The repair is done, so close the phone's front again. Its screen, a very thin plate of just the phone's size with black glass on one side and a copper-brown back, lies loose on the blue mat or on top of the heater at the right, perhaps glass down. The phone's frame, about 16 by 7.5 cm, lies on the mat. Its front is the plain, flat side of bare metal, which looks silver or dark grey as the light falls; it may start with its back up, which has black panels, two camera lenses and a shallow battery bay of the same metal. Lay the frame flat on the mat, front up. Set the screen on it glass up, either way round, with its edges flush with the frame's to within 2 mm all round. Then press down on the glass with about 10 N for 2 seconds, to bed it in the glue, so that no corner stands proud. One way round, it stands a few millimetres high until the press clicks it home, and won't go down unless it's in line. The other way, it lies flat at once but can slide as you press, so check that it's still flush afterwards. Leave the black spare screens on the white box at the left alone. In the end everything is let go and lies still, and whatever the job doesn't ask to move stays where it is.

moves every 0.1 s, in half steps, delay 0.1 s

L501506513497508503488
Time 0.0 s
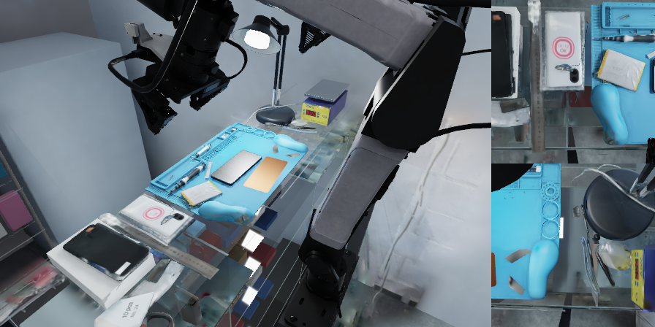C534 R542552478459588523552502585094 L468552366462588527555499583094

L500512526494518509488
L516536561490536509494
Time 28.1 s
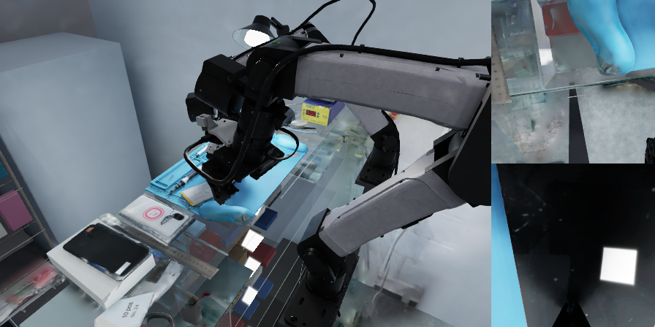C534 R494620431518598500418515556000 L493586361478596519567501574093

R502538501500500494500
R500536500
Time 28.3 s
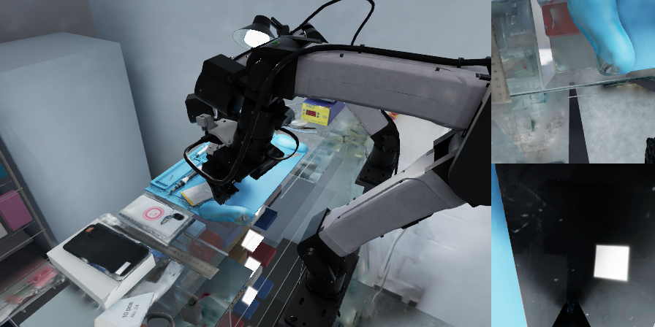C534 R494621431519598500418516556000 L493586361478596519567501574093

R500530500
R500528500
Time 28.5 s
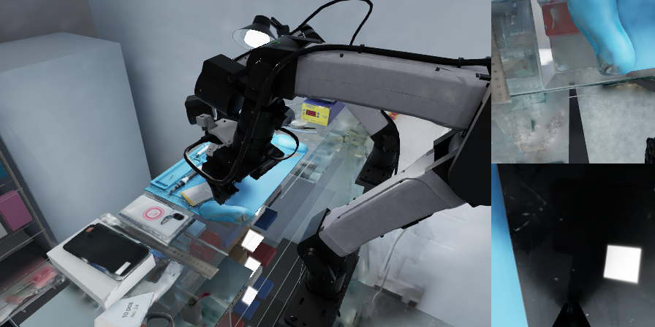C534 R494621431520598500419516556000 L493586361478596519567501574093

R500528500
R500528500
R500528500
R500528500
R500528500
R500528500
R500528500
R500528500
R500528500
R500528500
R500532500
R500538500
R500538500
R502536501
R502536501
R500538500
R502538501
R500538500
R502538501
R500536500
R500538500
R500536500
R500536500
R500538500
R502536501
R500536500
R500536500
R500536500
R500536500
R502536501
R500536500
R500536500
R500536500
R500536500
R500538500
R500536500
R500536500
R500536500
R500536500
R502538501
R500536500
R500488500499500502500
R500440500501500507500
R502432496501502509540
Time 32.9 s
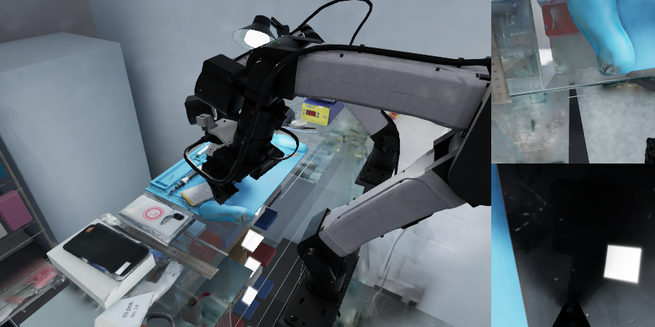C534 R494621431520598500419517556000 L493586361478596519567501574093

R501424492501504509540
R492412482500504515540
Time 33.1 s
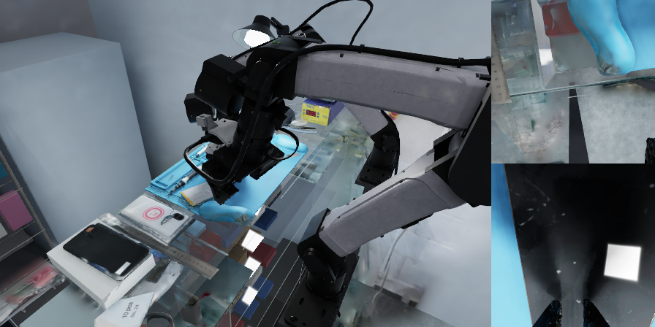C534 R494619431520598500419517556027 L493586361478596519567501574093

R482392475501504524540
R473384472501504529540
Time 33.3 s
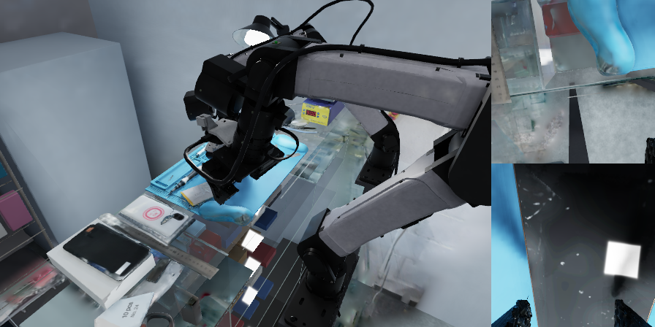C534 R493617431519598500419516556056 L493586361478596519567501574093

R470380466501502530528
R475394471499502528512
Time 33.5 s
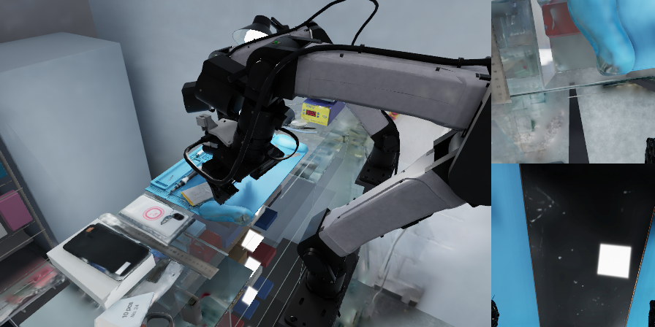C534 R491611429514599500418512555086 L493586361478596519567501574093

R483412478499502523500
R495430487500504517500
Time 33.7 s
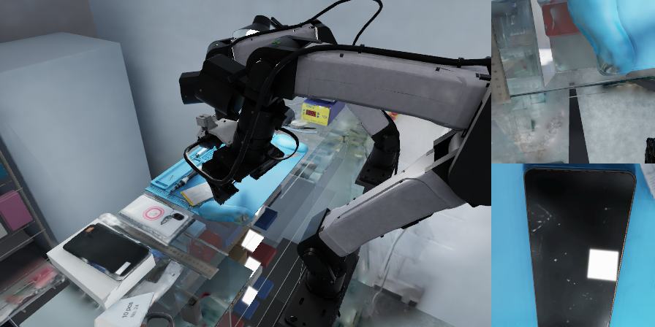C534 R488607427509600500416508554093 L493586361478596519567501574093

R497440490500506515500
R499446491498506514500
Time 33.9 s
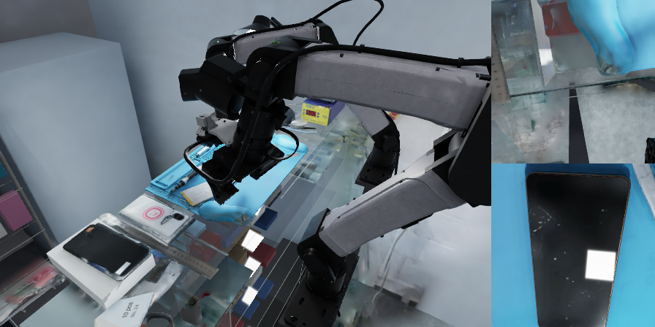C534 R488606427508600500416507554093 L493586361478596519567501574093

R499446491498504514500
R499446491498504514500
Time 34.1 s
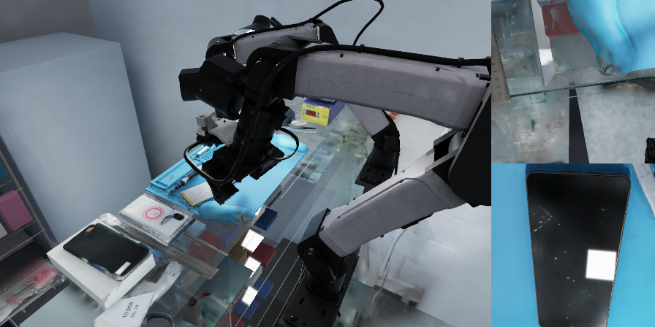C534 R488606427509600500417507555093 L493586361478596519567501574093

R499446491498504514500
R499452491499504513500
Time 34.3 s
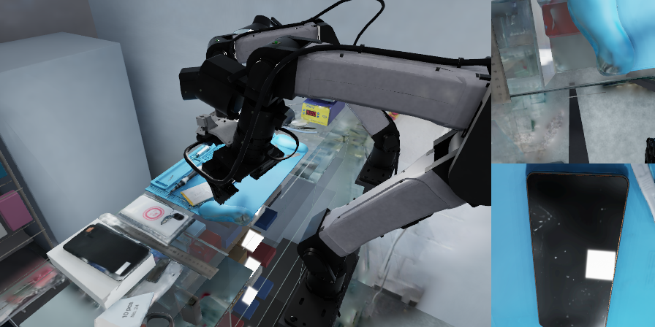C534 R488604427507600500417506555093 L493586361478596519567501574093

R500466494501502509500
R500486496
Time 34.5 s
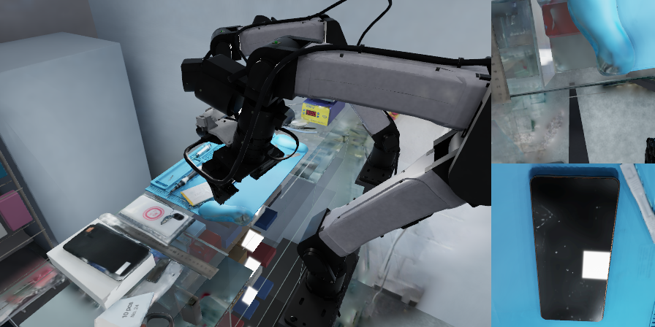C534 R488600426503600500417503556093 L493586361478596519567501574093

hold
R499506502
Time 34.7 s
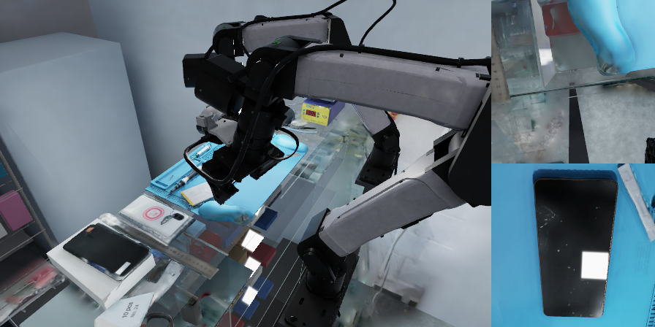C534 R488598425502600500417502556093 L493586361478596519567501574093

R497504503
R497504501
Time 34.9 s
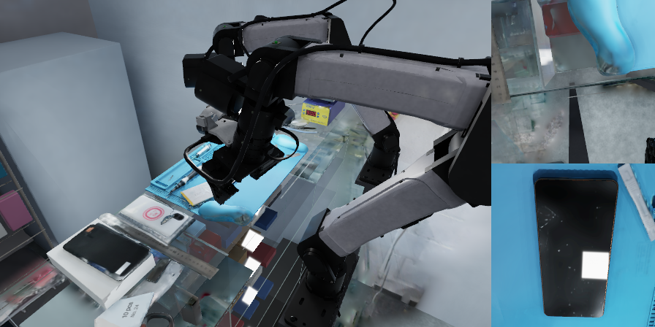C534 R488598425502600500417502556093 L493586361478596519567501574093

R497504501
R497504501
R497504501
R499506502
R499506502
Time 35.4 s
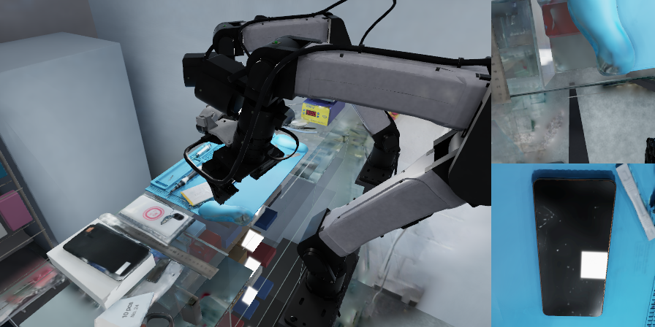C534 R488598425502600500417501556093 L493586361478596519567501574093

R500506500
R500508500
R500506500
R500506500
R500506500
R500506500
R500506500
R500506500
R500506500
R500506500
R500504500
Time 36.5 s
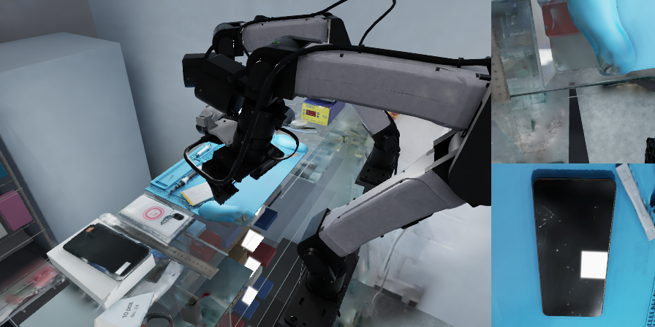C534 R487598425502600500417501556093 L493586361478596519567501574093

done
